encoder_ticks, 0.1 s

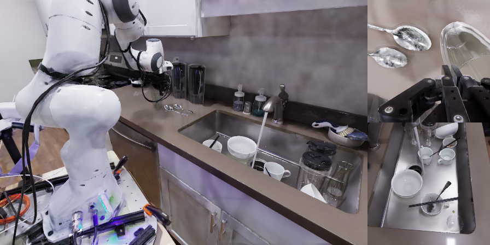R joints 41 27 1 -108 5 155 8, 533 486 106, 21 26 -94, -52 84 12, 7. Camera -17 -500 467, 52 72 -46, 80 -60 -2
2516,2355,2057,821,2108,3808,2137,7

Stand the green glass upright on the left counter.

2521,2374,2056,852,2106,3805,2145,0
